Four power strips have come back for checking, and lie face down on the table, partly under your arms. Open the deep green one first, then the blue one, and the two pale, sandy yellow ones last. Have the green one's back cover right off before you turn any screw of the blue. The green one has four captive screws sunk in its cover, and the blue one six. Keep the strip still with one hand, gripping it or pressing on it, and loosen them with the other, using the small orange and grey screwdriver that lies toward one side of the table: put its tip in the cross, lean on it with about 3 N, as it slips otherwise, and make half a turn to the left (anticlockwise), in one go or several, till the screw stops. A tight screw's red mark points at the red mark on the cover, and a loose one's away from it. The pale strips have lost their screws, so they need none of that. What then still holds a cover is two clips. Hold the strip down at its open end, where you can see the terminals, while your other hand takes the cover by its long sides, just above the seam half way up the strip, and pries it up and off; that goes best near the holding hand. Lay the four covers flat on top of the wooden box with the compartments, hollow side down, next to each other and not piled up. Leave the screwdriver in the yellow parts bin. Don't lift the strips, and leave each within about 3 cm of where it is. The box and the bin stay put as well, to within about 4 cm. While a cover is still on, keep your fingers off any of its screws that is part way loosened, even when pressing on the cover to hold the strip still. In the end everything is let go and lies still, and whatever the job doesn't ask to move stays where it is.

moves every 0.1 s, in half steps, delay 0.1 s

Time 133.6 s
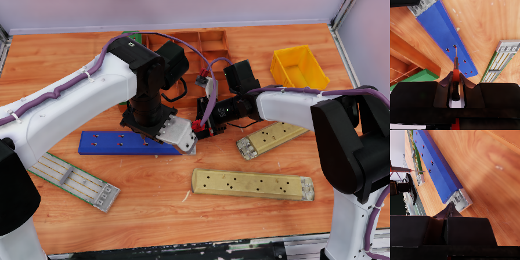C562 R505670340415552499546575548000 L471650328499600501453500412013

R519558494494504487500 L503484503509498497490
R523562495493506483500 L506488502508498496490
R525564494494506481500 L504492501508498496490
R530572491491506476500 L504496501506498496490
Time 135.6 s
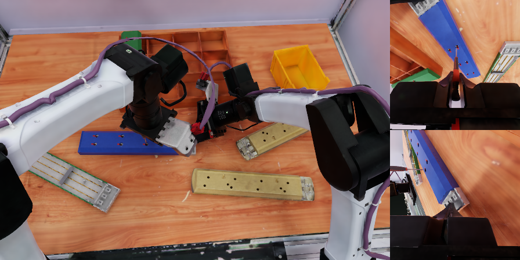C562 R505672339415553499547576545000 L471651328500600505453505412013

R544604481489508465500
R544604481489508465500
R544604481489508465500 L504502499
R544604481489508465500 L506502500
R544604481489508465500 L506506500497500501490
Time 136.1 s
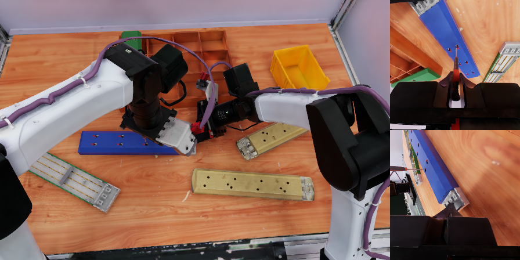C562 R505672339415553499547576545000 L471651328500600505453505412013

R544604481489508465500 L504508499
R544604481489508465500 L504510499
R544604481489508465500 L504514501
R544604481489508465500 L504516501495500503490
R544604481489508465500 L504520499494500504490
R544604481489508465500 L502526501494500504490
R544604481489508465500 L504530501
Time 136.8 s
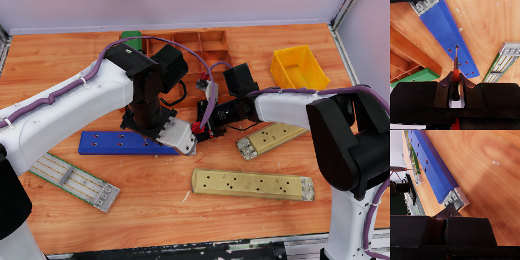C562 R505672339415553499547576545000 L472651328500600505454505411013

R544604481489508465500 L504530501
R544604481489508465500 L502530501
R544604481489508465500 L501530498495502503490
R544604481489508465500 L501528498494502504490
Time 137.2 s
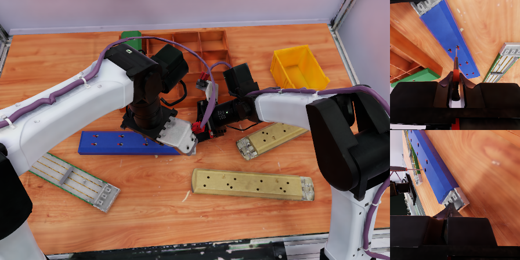C562 R505672339415553499547576545000 L472651328500600506454505411013

R544604481489508465500 L499530496494502504490
R544604481489508465500 L497528495494502504490
R544604481489508465500 L497526495494502504490
R544604481489508465500 L499520496494502504490
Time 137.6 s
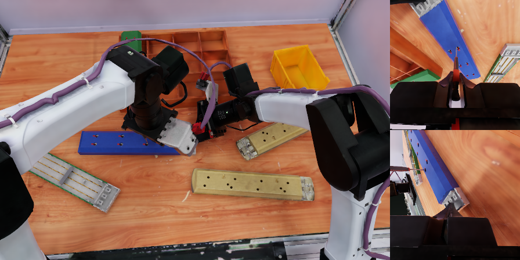C562 R505672339415553499547576545000 L472654328499600504454503411013

R544604481489508465500 L501510498
R544604481489508465500
R544604481489508465500
R544604481489508465500 L502502501498456499490
R544604481489508465500 L502502501497412497490
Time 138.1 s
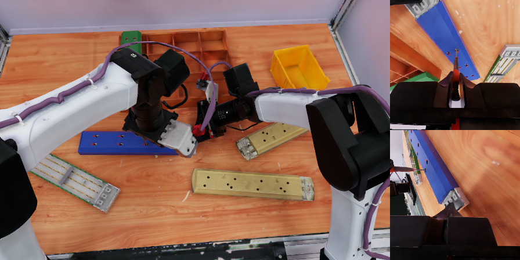C562 R505672339415553499547576545000 L472654328498600504460503408013

R544604481489508465500 L501502503497372495490
R544604481489508465500 L502502501497352495490
R544604481489508465500 L502502501498340493490
R544604481489508465500 L502502501499334491490
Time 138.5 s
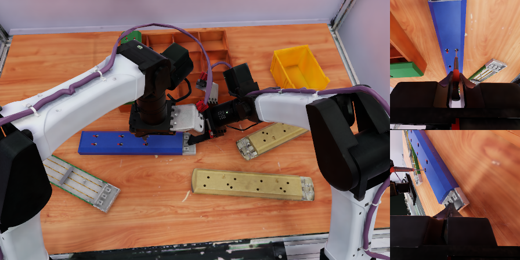C562 R505672339415553499547576545000 L473654326497600502513502401013

R544604481489508465500 L501502503499332491490
R544604481489508465500 L503502503499330491490
R544604481489508465500 L503502505498330493490
R544604481489508465500 L503502505497332495490
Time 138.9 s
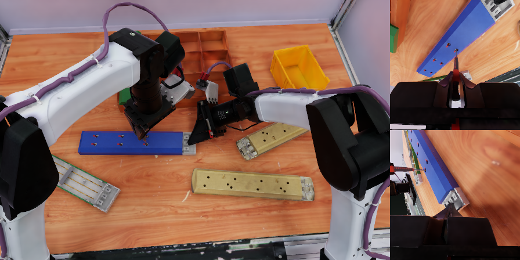C562 R505672339415553499547576545000 L475654324500600499584500446013

R544604481489508465500 L503502505497332495490
R544604481489508465500 L502502507497332495490
R544604481489508465500 L502502507499330496490
R544604481489508465500 L500502506499330496490
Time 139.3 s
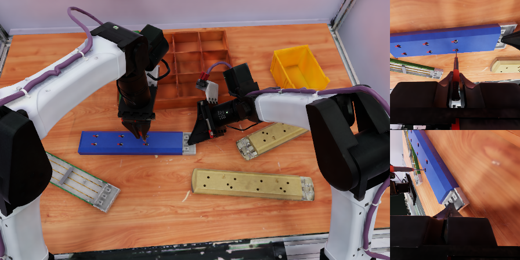C562 R505672339415553499547576545000 L478654326503600498598498521013

R544604481489508465500 L500502506499330497490
R544604481489508465500 L499502508499330497490
R544604481489508465500 L497502508497332497490
R544604481489508465500 L497502509497330497490
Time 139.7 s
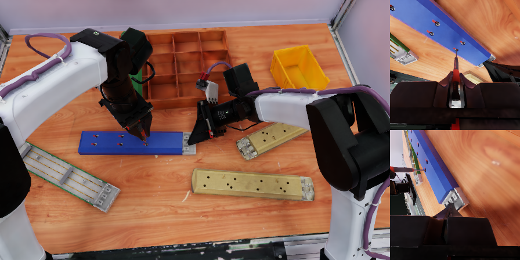C562 R505672339415553499547576545000 L479654328504600501556497583013

R544604481489508465500 L497502509498366499490
R544604481489508465500 L495502509498402499490
R544604481489508465500 L493470508499442502490
R544604481489508465500 L491436503499466502490
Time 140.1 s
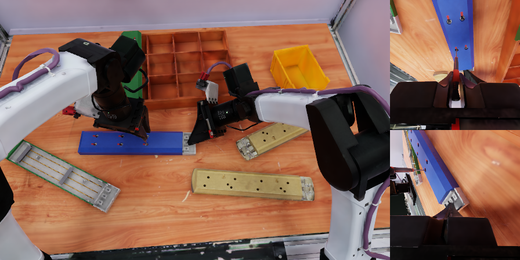C562 R505672339415553499547576545000 L479654330505600501515499599013

R544604481489508465500 L492436504503526503490
R544604481489508465500 L492444506505578504490
R544604481489508465500 L490470499504622506490
R544604481489508465500 L487494489501648511490
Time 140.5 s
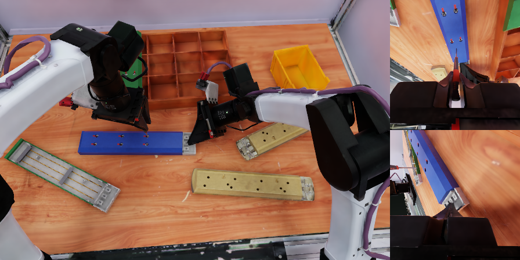C562 R505672339415553499547576545000 L481647331506600502542495591013

R544604481489508465500 L485498487501660511490
R544604481489508465500 L485488489503666509490
R544604481489508465500 L486482491504670508490
R544604481489508465500 L486482491506672508490
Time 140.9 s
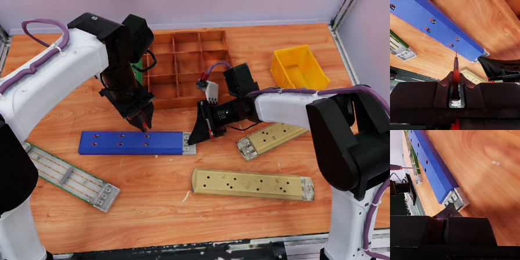C562 R505672339415553499547576545000 L481648329505600499588496548013

R544604481489508465500 L484486492506672508490
R544604481489508465500 L479488493505670510490
R544604481489508465500 L479486499506670508490
R544604481489508465500 L481484506508670509490
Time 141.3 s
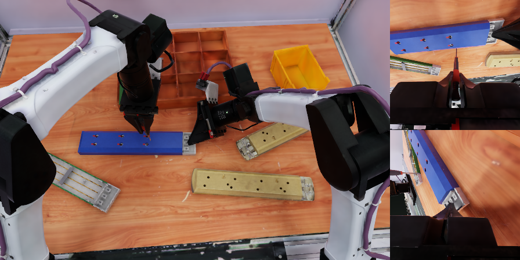C562 R505672339415553499547576545000 L479648324503600498592497462013

R544604481489508465500 L482484509508670507490
R544604481489508465500 L484484511508670507490
R544604481489508465500 L484484511508670507490
R544604481489508465500 L484484509508670507490
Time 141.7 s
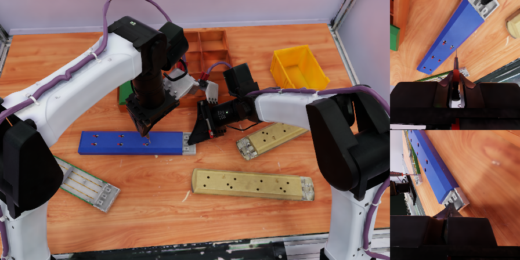C562 R505672339415553499547576545000 L475650324499600496539497408013

R544604481489508465500 L485474512512670502490
R544604481489508465500 L492464516513670498490
R544604481489508465500 L496466532518626496490
R544604481489508465500 L499472546521582494490
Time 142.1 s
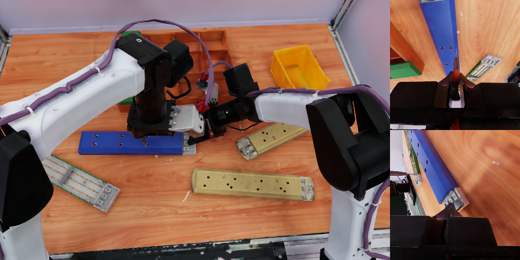C562 R505672339415553499547576545000 L472649325497600498475497403013

R544604481489508465500 L500482551519544494490
R544604481489508465500 L499486546518522496490
R544604483489508465500 L493486540516512497490
R544604481489508465500 L490486530513506498490
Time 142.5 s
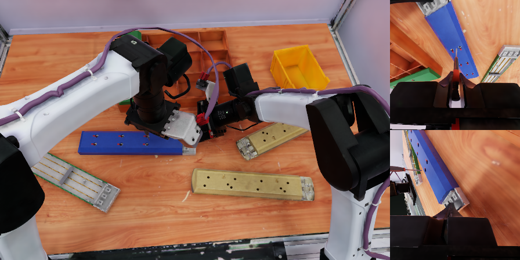C562 R505672339415553499547576545000 L473650331501600504458504409013

R544604481489508465500 L489494521509504499490
R544604481489508465500 L489500515506502500490
R544604481489508465500 L487502513506502500490
R544604481489508465500 L488502511506500500490
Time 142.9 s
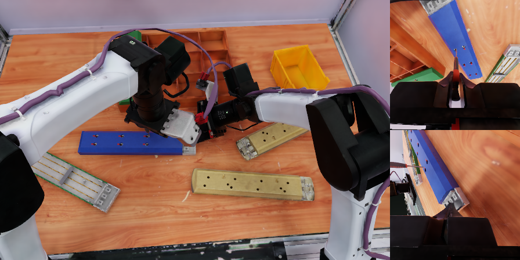C562 R505672339415553499547576545000 L473651332502600505457505410013

R544604481489508465500 L488498511506500500490
R544604481489508465500 L490490511506500500490
R544604481489508465500 L490488511506500500490
R544604481489508465500 L490486511506500500490
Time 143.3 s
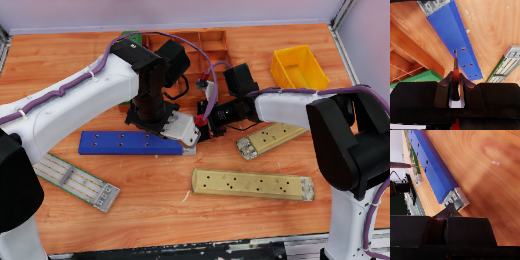C562 R505672339415553499547576545000 L473652332501600505457505410013

R544604481489508465500 L490488511506500500490
R544604481489508465500 L490488511506500500490
R544604481489508465500 L490488511506500500490
R544604481489508465500 L490488511506500500490
R544604481489508465500 L493488508
R544604481489508465500 L497488501
R544604481489508465500 L501490496
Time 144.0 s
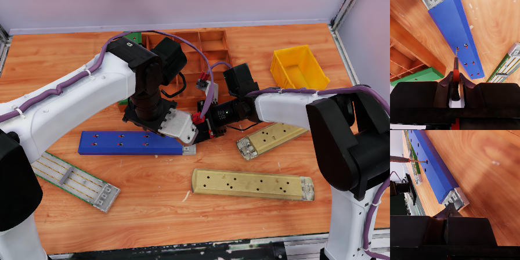C562 R505672339415553499547576545000 L472652334501600507457507410013

R544604481489508465500 L502492494
R544604481489508465500 L502498494
R544604481489508465500 L502502494
R544604481489508465500 L502504494
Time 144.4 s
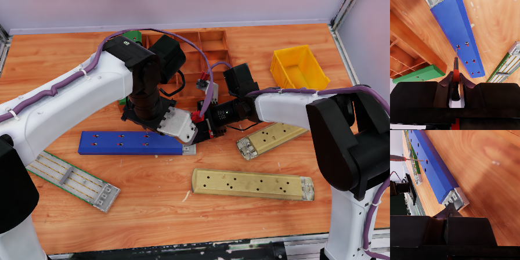C562 R505672339415553499547576545000 L471651334501600508457508410013

R544604483489508465500 L502502494
R544604481489508465500 L501502496
R544604481489508465500
R544604481489508465500
R544604481489508465500 L501504498
R544604481489508465500 L501504498
R544604481489508465500 L501506498497500501490
R544604481489508465500 L501508498
R544604481489508465500 L501512498
R544604481489508465500 L501514498495500503490
R544604481489508465500 L501516498495500503490
R544604481489508465500 L503518499495500503490
R544604481489508465500 L502524501
R544604481489508465500 L502528501
R544604481489508465500 L502530501
R544604481489508465500 L500528500
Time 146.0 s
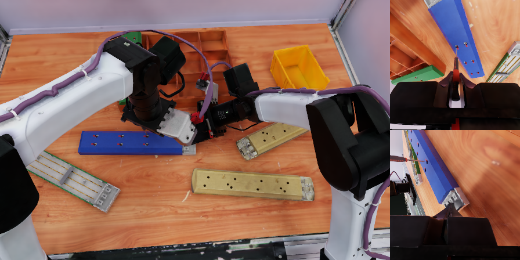C562 R505672339415553499547576545000 L471651333501600507457507410013

R544604481489508465500 L501524503
R544604481489508465500 L503522503
R544604481489508465500 L505522504
R544604481489508465500 L505522504
R544604481489508465500 L503520503
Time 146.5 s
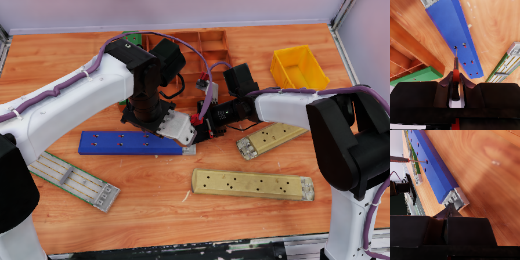C562 R505672339415553499547576545000 L471653333500600506457506410013

R544604481489508465500 L501512503
R544604481489508465500 L504512501
R544604481489508465500 L504512501497456497490
R544604481489508465500 L504510501496412494490
R544604481489508465500 L503510503494372492490
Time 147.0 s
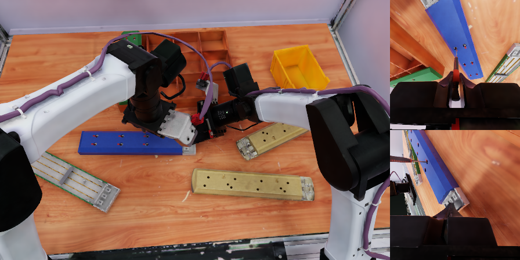C562 R505672339415553499547576545000 L471653333499600506467506406013

R544604481489508465500 L506510502495350490490
R544604481489508465500 L503510503496338488490
R544604481489508465500 L503510505496334486490
R544604481489508465500 L503510505496330486490
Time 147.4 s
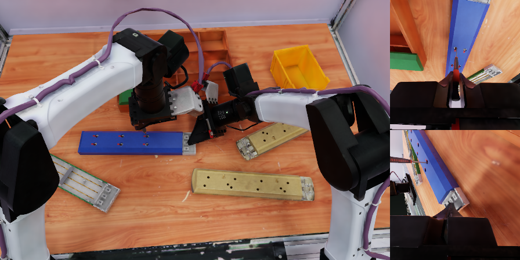C562 R505672339415553499547576545000 L473653330500600503543503410013

R544604481489508465500 L504510508497330489490
R544604481489508465500 L504510508497330491490
R544604481489508465500 L503510509494330492490
R544604481489508465500 L501510509494330492490
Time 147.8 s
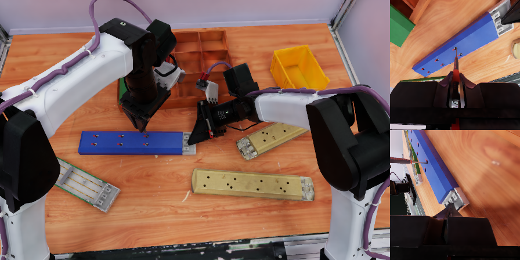C562 R505672339415553499547576545000 L476653329503600502590498457013

R544604481489508465500 L501510511494328492490
R544604481489508465500 L502508507494328492490
R544604481489508465500 L504502506496330492490
R544604481489508465500 L502502507496330492490
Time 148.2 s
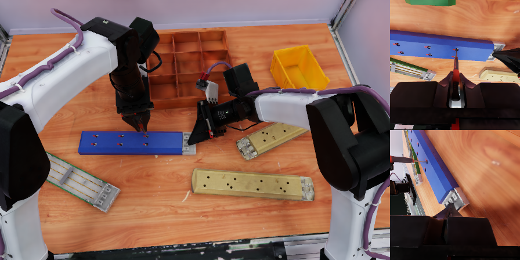C562 R505672339415553499547576545000 L478654331505600502591494541013

R544604481489508465500 L501502509496330492490
R544604481489508465500 L499502508494330492490
R544604481489508465500 L499502508494330492490
R544604481489508465500 L499502510496364494490
